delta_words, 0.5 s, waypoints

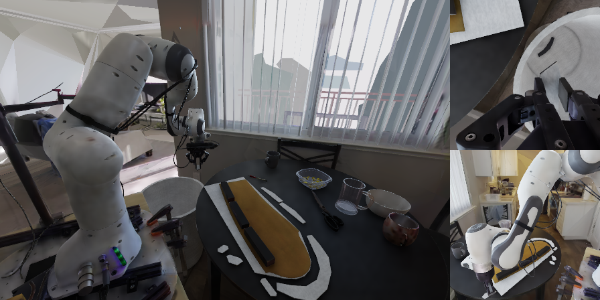R -158 515 960, -2 100 -1, -98 -2 -18, 21. Camera 627, 0 39 92, 100 0 0

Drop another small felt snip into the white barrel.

R left 103 down 4 away 73 tipaway 1 cw 1 tipright 1 close 21
